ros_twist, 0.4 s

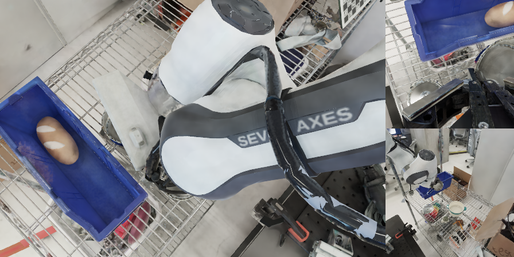R 619 267 187, 23 39 -89, 96 -26 13, 3. Camera 417 325 748, 25 -24 -94, -70 -71 0

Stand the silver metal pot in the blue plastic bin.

twist: {linear: {x: 0.031, y: 0.139, z: 0.011}, angular: {x: 0.04, y: 0.02, z: -0.12}}
gripper: {position: 0.000}
